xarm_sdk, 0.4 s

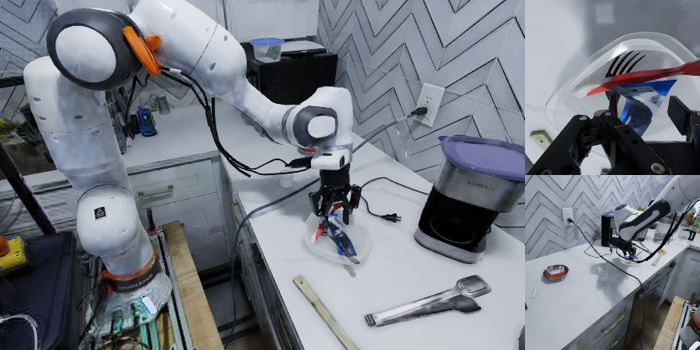R 506 -183 42, -9 -30 -95, 98 -20 -3, 57. Camera 125 -547 544, 35 75 -56, 89 -45 -4
arm.set_servo_cartesian([505.9, -183.0, 42.0, -178.3, 18.3, 79.0])
arm.set_gripper_position(550)

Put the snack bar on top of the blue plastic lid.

arm.set_servo_cartesian([504.6, -185.6, 32.6, -179.7, 17.7, 78.6])
arm.set_gripper_position(162)
